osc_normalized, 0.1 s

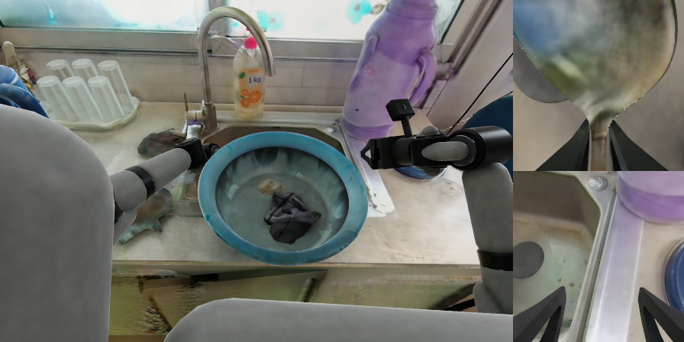R 545 -221 258, 70 20 -68, 26 -97 -2, 60. L 553 107 67, -3 -44 -90, -98 21 -7, 16. Base. Camera 65 61 667, 70 1 -72, 5 -100 3

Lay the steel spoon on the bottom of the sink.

[0.000, 0.000, 0.000, 0.000, 0.000, 0.000, -0.35, 0.000, -0.002, -0.004, 0.000, 0.000, 0.000, 0.26, 0.000, 0.000, 0.000]
